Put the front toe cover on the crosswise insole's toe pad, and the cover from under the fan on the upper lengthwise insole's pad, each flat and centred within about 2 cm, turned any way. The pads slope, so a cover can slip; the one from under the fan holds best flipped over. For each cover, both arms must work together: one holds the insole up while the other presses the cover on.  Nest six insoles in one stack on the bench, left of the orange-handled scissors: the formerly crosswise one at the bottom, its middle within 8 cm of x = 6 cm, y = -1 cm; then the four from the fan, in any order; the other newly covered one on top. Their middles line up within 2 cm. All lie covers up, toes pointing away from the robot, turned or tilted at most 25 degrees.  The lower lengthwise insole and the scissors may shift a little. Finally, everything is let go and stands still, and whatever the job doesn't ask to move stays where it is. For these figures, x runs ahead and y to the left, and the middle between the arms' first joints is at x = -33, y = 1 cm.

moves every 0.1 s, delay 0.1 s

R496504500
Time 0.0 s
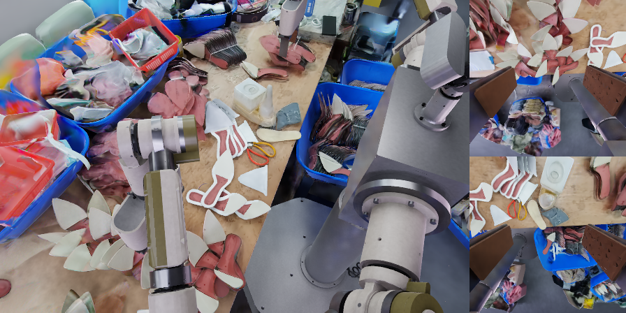C554 R546666493499600499545502589084 L460652322497600500542501591084

R485514499501500499500
R472528496503499498500
R460544490505498497500
R452560480505496497500
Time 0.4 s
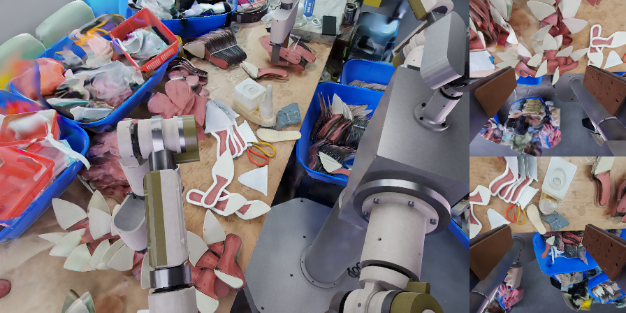C554 R537674492500600503542497590084 L460652322497600500542501591084

R449574468504493497500
R451586455503491498500
R457594439502490498500
R467597425500489499500
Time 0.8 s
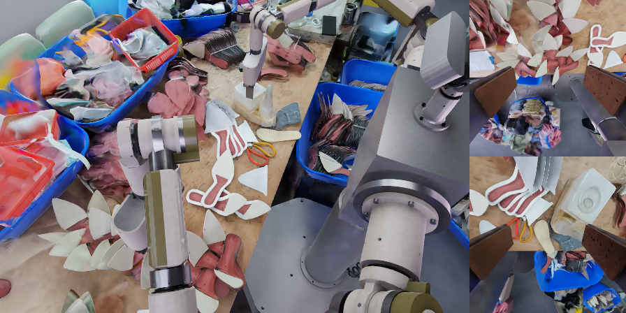C554 R515705478501600510532490594084 L460652322497600500542501591084

R477593414497489500500
R488585409495489500500
R497572410495490501500
R504556420495493501500
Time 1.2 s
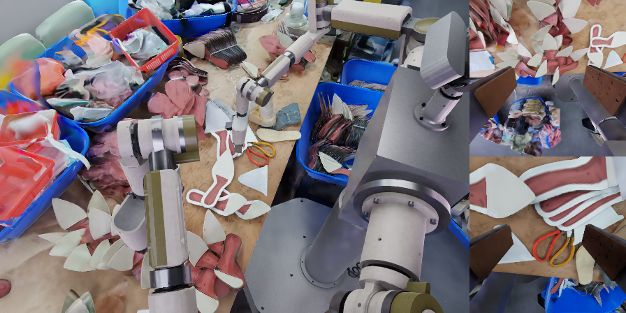C554 R504741442498600506516494599084 L460652322497600500542501591084

R506540436495495501500
R505523462497497501500
R502510487
R500504500
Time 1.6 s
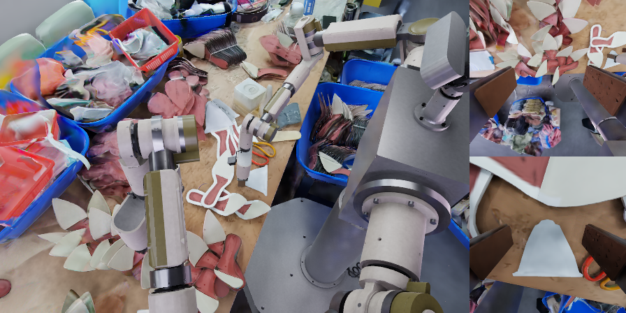C554 R506755419496600501508500600084 L460652322497600500542501591084

R500502503
R500501502
R499501502
R499501502
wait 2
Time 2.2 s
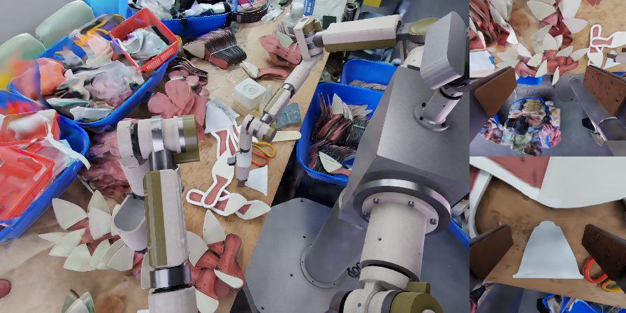C554 R505755420496600501509500600084 L460652322497600500542501591084

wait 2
R501501500
R502501500
R502502500
R502502500
R502502501
R501502500
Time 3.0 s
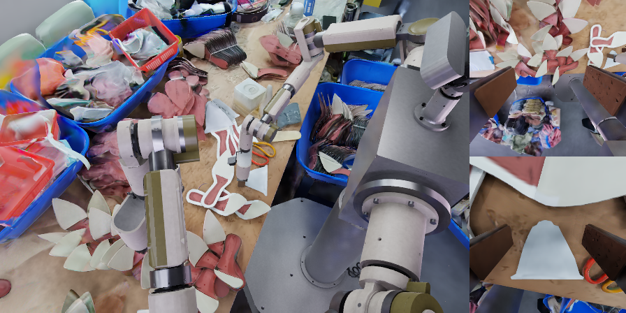C554 R506756420496600501509499600084 L460652322497600500542501591084

R501502500
R502502500
R502502500
R502502500
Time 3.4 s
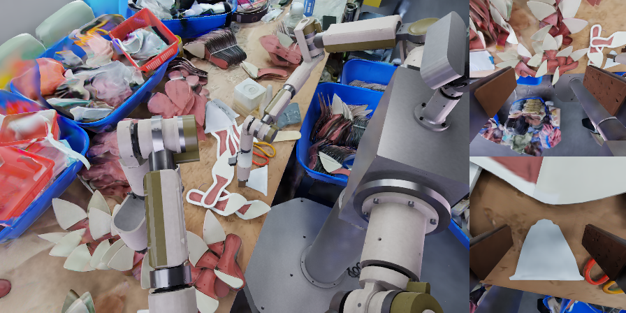C554 R506757420496600501509499600084 L460652322497600500542501591084

R502502500
R502502500
R501502500
R501502500
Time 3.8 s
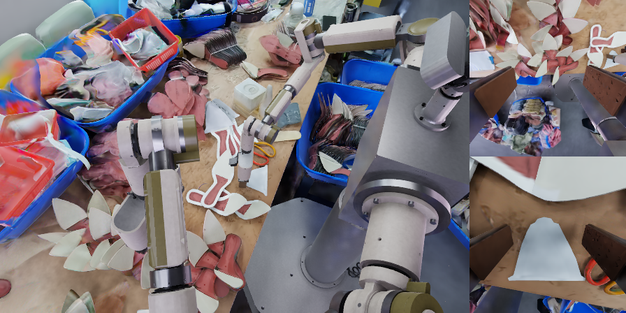C554 R507758420496600501509499600084 L460652322497600500542501591084

R502502500
R502502500
R502502500
hold
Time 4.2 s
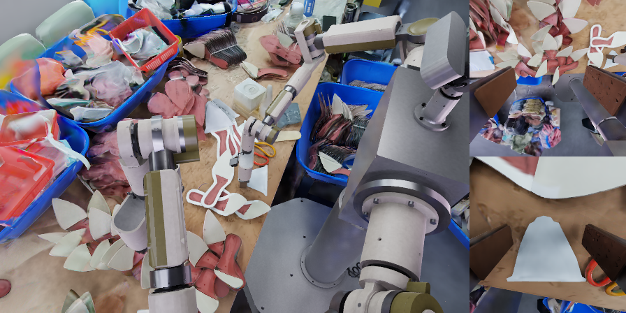C554 R508758421496600501509499600084 L460652322497600500542501591084

R501501500
R500502500
R500503500
R500503500
hold
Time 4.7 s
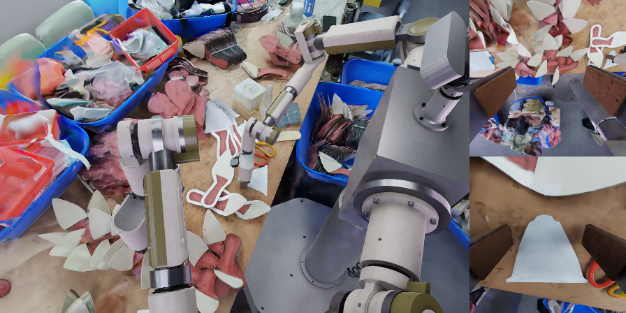C554 R508759420496600501509500600084 L460652322497600500542501591084

hold
R500501500
R500502500
R500503500
R500502500
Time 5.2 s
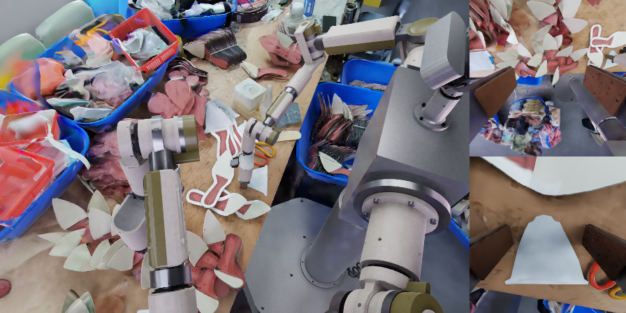C554 R508760420496600501509500600084 L460652322497600500542501591084

R500502500
hold
hold
R500500500
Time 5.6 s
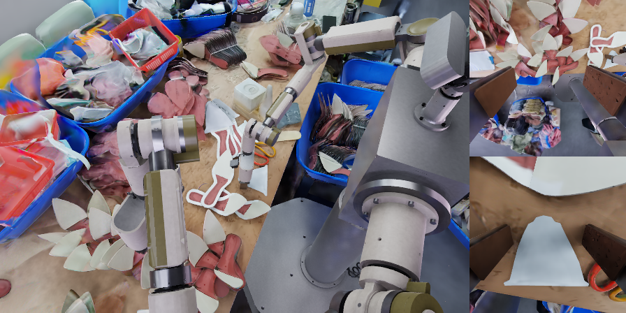C554 R508760420496600501509500600084 L460652322497600500542501591084

R500499500
R500498500
hold
R500500500500500500460
R501501500500500500460
R500500500500500500468
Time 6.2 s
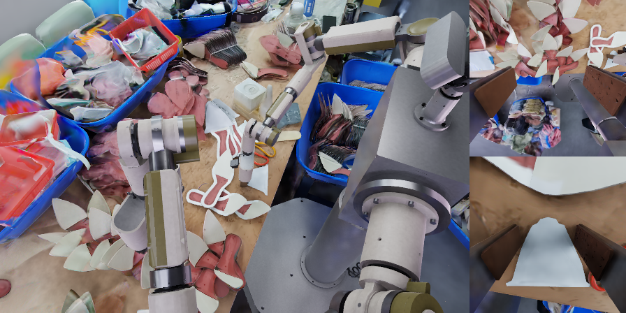C554 R508760420496600501509500600062 L460652322497600500542501591084

R500500500500500500472
R500500500500500500472
R500500500500500500472
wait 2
R500494500
R500488500
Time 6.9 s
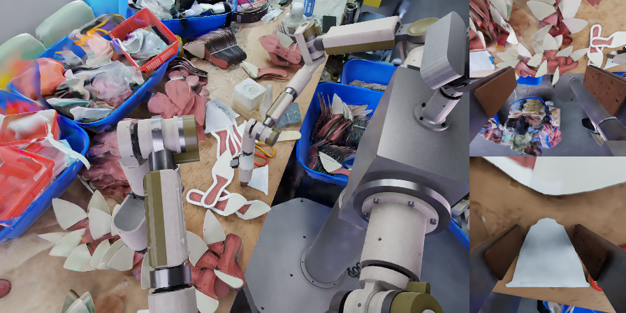C554 R508760420496600501509500600060 L460652322497600500542501591084

R500480502500502500490
R500475504500504500490
R499477509500510500490
R500481513500515500490
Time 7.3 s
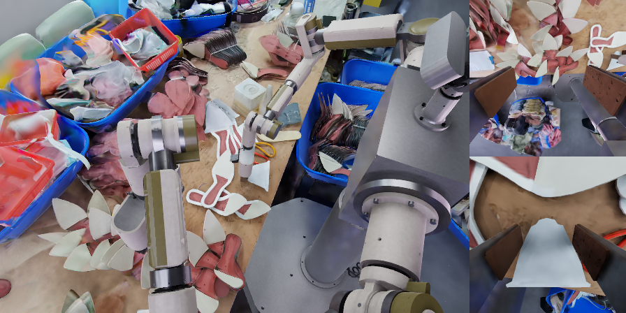C554 R508752421496600501515500599060 L460652322497600500542501591084

R500484515500517500490
R501485516500518500490
R501485516500518500490
R501486516500518500490
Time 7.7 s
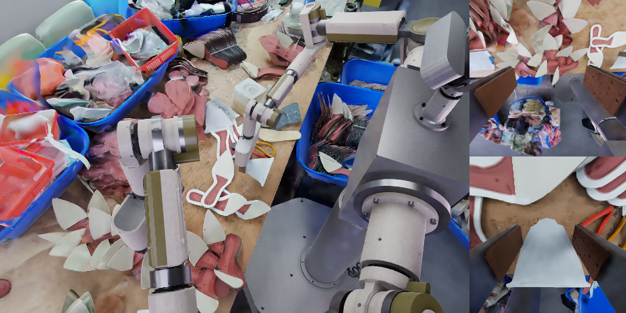C554 R509745427497600501540500592060 L460652322497600500542501591084

R501486516499518500490
R501485516499518500490
R501485516500518500490
R501485516500518500490
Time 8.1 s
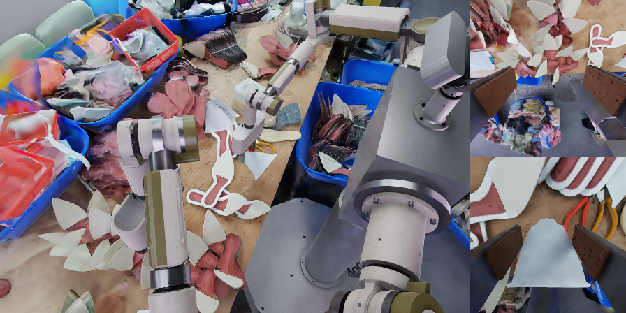C554 R510739434498600501564501577060 L460652322497600500542501591084

R501486516500519500490
R501486516500519500490
R501485515500518500490
R501485516500518500490
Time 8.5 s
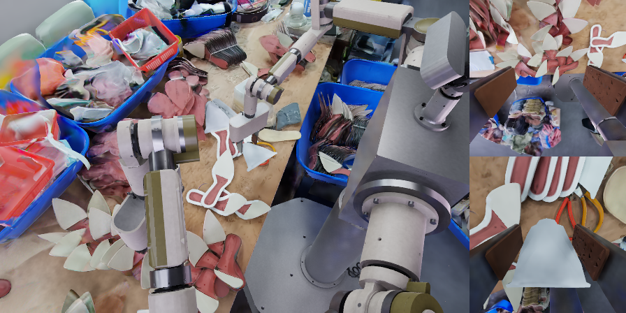C554 R511734440498600501583501556060 L460652322497600500542501591084

R501485516499518500490
R501486516499518500490
R501486516500518500490
R501485515500518500490
